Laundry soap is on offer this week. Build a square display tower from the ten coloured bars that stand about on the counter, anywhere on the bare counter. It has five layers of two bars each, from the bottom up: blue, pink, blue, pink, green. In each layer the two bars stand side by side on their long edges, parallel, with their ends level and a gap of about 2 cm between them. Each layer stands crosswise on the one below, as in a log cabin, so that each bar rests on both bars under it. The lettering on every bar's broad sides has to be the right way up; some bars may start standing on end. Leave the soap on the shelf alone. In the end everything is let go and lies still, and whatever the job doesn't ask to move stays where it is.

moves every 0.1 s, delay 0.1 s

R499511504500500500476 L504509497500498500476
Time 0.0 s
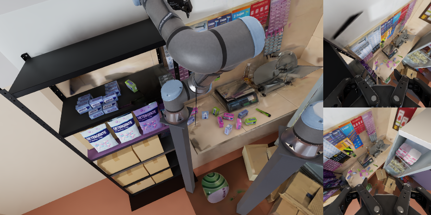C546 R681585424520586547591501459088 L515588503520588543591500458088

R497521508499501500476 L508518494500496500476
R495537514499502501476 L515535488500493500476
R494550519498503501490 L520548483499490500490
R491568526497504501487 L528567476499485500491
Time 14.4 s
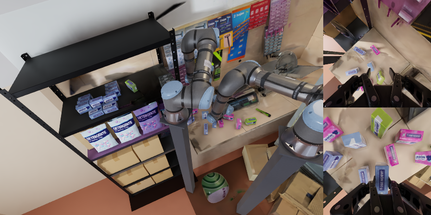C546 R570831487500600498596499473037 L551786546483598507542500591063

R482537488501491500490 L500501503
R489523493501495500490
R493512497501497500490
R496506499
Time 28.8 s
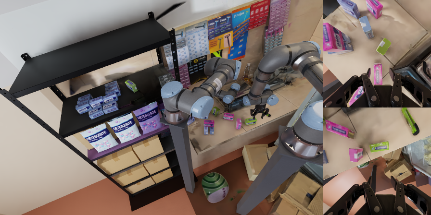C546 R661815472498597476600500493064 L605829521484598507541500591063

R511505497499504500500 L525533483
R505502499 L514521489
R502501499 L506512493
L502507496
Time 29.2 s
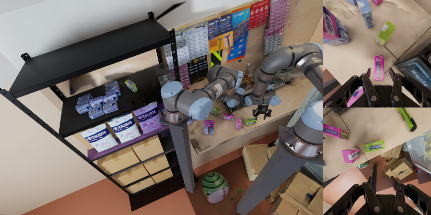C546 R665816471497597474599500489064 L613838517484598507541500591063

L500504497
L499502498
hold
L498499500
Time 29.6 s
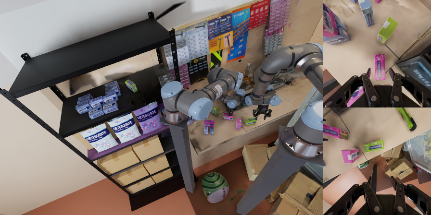C546 R665816471497597474599500488064 L614840516484598507540500591063

L499498501
L499498501
L500497502
L501497503
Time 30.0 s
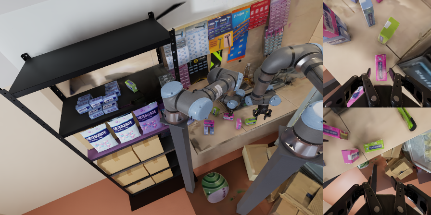C546 R665816471497597474599500488064 L613840515483598507540501591063

L502497503
L501498502
hold
hold
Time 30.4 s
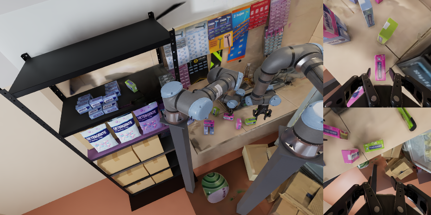C546 R665817471497597474599500488064 L614839516484598507540500591063

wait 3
L499507500
L499512501500499500500
L497521501
L495529500
L495529500
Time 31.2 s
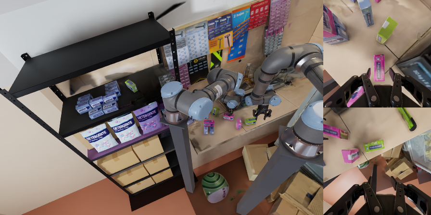C546 R665817471497597474599500488064 L614841517484598507540500592063

L495528500
L496522499
L496517499
L497512498
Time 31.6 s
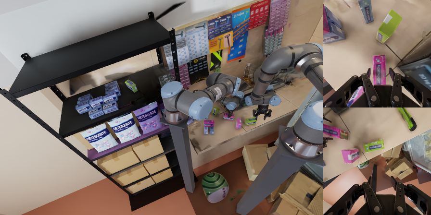C546 R665817471497597474599500488064 L613847517484598507540500592063

L497508498
L498505498499499500460
L498504498499499500460
L498503498499499500460
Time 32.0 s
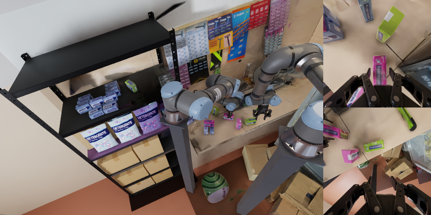C546 R665817471497597474599500488064 L613849517484598507540500592063

L498503498
L498502498500500500460
L499502499500500500463
L498502499500500500463
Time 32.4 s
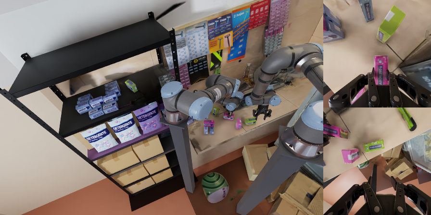C546 R665817471497597474599500488064 L613849517484598507539500592037

L499502499500500500463
L498501499
L498501499
L498501498
L498501498
L498501498
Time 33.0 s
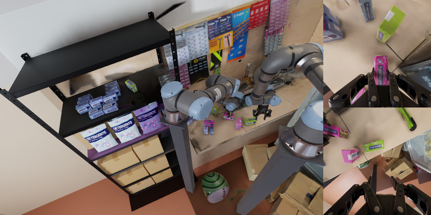C546 R665817471497597474599500488064 L613849517484599507539500592037

L499501499
L499501499
L499501499
L499501499
L499501499
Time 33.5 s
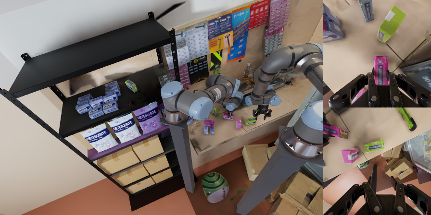C546 R665816471497597474599500488064 L613849517484599507539500592037

L499495498
L498488498
L494471491
L492454486
L483437474500499498490
L473427460499497497490
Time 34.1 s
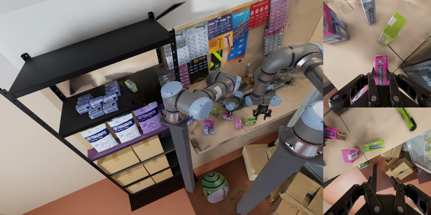C546 R665816471497597474599500488064 L611845515484598506539501592037

L461423449498496496490
L452421442498495495490
L443423439498494495490
L437424438498493495490
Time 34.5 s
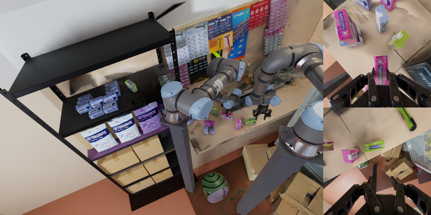C546 R665816471497597474599500488064 L602828503486599504536501593037

L430430439499492497490
L425434440500491498490
L418449444501491501490
L412462447502491503490
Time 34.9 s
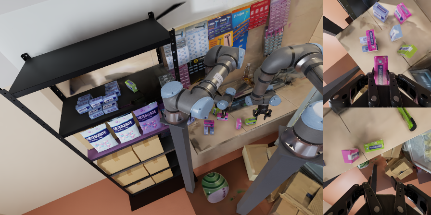C546 R665816471497597474599500488064 L585812488489599502530502595037

L415493457502491504490
L419521467503491505490
L436544479502492504490
L450559487502494504490
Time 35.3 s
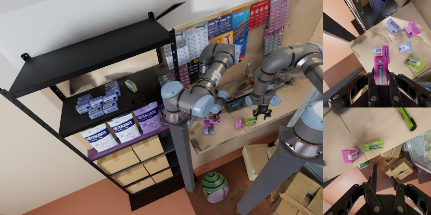C546 R665816471497597474599500488064 L568807479486599502523501597037

L466558494501495503490
L478552499501497502490
L487537501
L493523502
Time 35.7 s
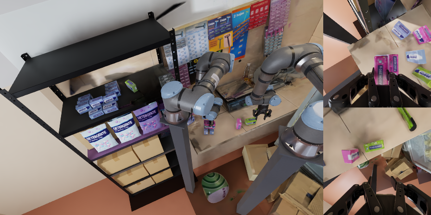C546 R665816471497597474599500488064 L556822476483599502518501598037

L496512502
L498505501
L499502501
hold
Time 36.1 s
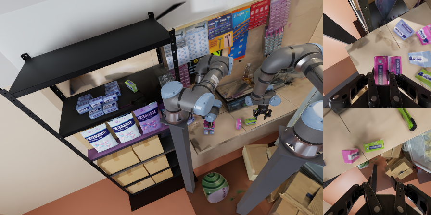C546 R665816471497597474599500488064 L554826476483598502517501599037

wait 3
L501504500
L502508499
L502513499
L502517498
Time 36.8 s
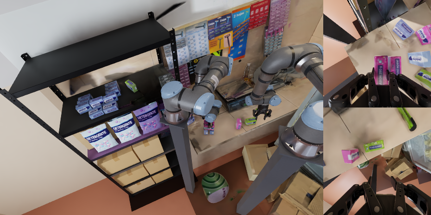C546 R665816471497597474599500488064 L554827476483598503517500599037

L501517498
L500516499
L500512499
L500509499
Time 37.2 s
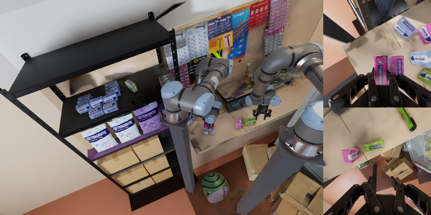C546 R665816471497597474599500488064 L555830476483598503517500598037

L500506499
L500504499
L500503499500499500514
L500502499500499500507
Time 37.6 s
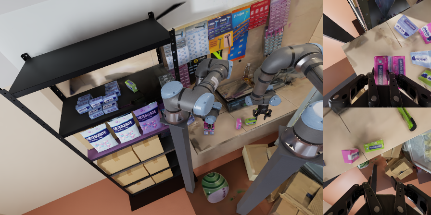C546 R665816471497597474599500488064 L555832476483598503517500598037

L500501499500499500507
L500500499500500500507
L500492499
L500484499
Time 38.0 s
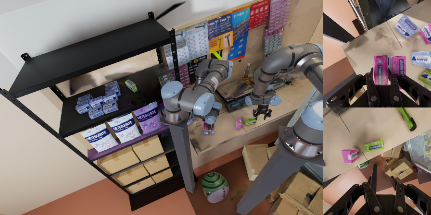C546 R665816471497597474599500488064 L555833476483598503517500599045

L499466500
L500449504
L490448518501493504519
L479452533501487508519
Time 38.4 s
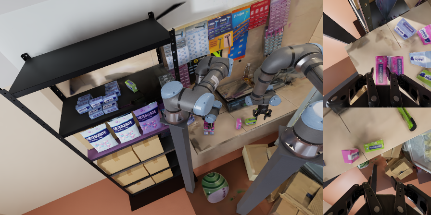C546 R665816471497597474599500488064 L554826475482598502517501599044

L463470552501477515519
L451486567501470520519
L444503577499465524505
L440515583497461526500
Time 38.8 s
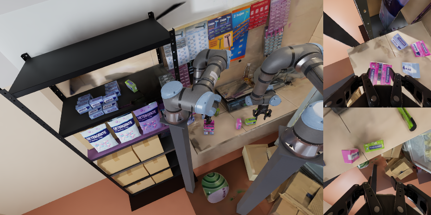C546 R665816471497597474599500488064 L548819483474597500504501600063

L439525584495459527500
L439533583493459527500
L442540575491462524500
L447545569491466521500
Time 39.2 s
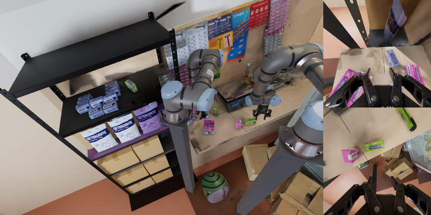C546 R665816471497597474599500488064 L534823503456589486471501596063

L459540553492474516500
L469535539494481511500
L480524524496488507500
L488515514498494504500
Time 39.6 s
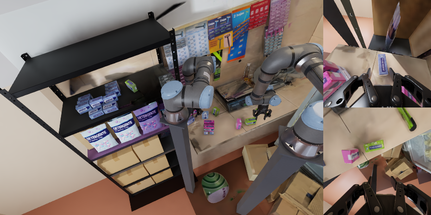C546 R665816471497597474599500488064 L523834519448579467446501584063

L493508507499497502500
L496504504
L498501502
hold
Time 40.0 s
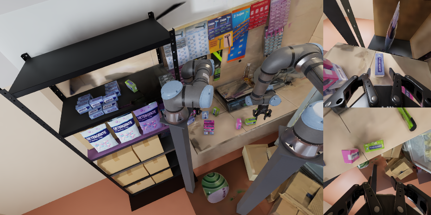C546 R665816471497597474599500488064 L520838522448577463442500581063

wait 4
L497506497
L495512495
L490522491
L487531489
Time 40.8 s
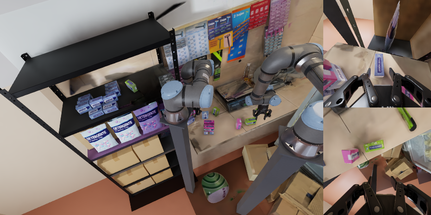C546 R665816471497597474599500488064 L519839522448577462442500581063

L487531489
L487529490
L490522493
L493517495
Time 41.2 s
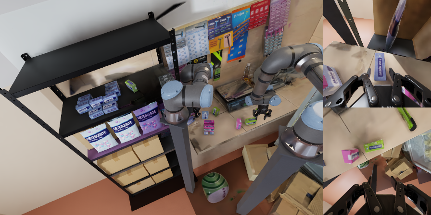C546 R665816471497597474599500488064 L516846519448577462442500581063

L495511497
L497506498
L499503499500500500460
L500502500500500500460
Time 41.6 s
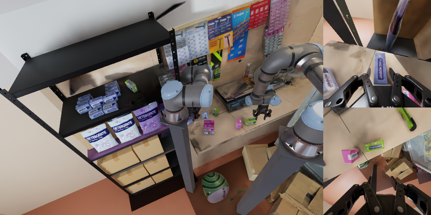C546 R665816471497597474599500488064 L515849518448577462442500581063

L500501500500500500460
hold
L500501500500500500460
L500500500500500500463
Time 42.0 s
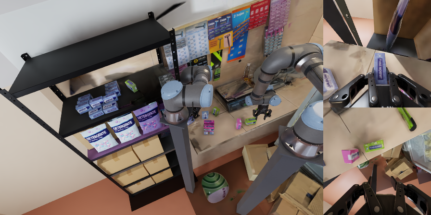C546 R665816471497597474599500488064 L515849518448577463442500581037

L500500500500500500463
L500500500500500500463
L500493499
L500486499
L506466498500498500490
